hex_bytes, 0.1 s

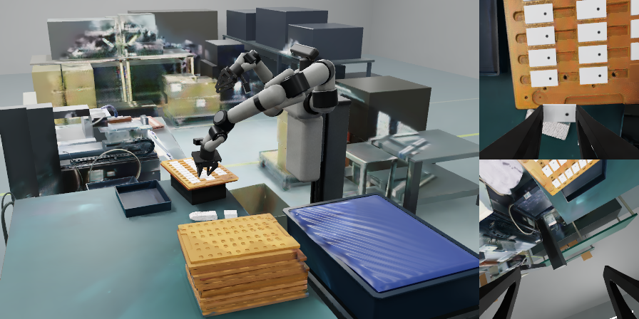R -93 442 2111, -70 65 -29, 1 -40 -92, 89. L -139 699 1753, -18 93 31, 92 4 40, 34. Camera 846, 0 34 94, 100 0 0

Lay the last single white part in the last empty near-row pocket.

80080080080080080003487F90F8298218617E2A91
